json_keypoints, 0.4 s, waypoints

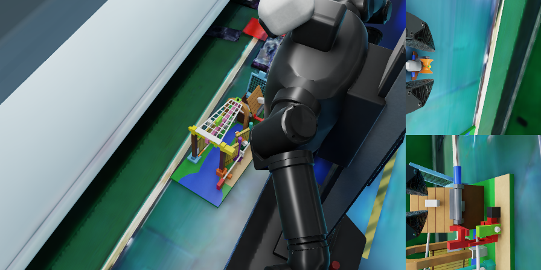R 125 -185 150, 82 -10 -56, 12 99 1, 20. L 140 496 40, 80 -40 -45, -26 -90 34, 39. Camera -68 731 1265, 26 -50 -83, -89 -46 0
{"right": {"points": [26.3, -173.8, 216.6, 122.8, -205.3, 149.4, 127.7, -165.3, 149.8]}, "left": {"points": [44.0, 543.7, 95.0, 132.0, 469.2, 50.4, 147.2, 522.4, 30.4]}}

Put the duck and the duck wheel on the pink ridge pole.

{"right": {"points": [26.3, -173.9, 216.5, 122.8, -205.4, 149.4, 127.7, -165.3, 149.8]}, "left": {"points": [46.2, 541.5, 90.2, 133.9, 466.9, 45.5, 149.1, 519.9, 25.5]}}
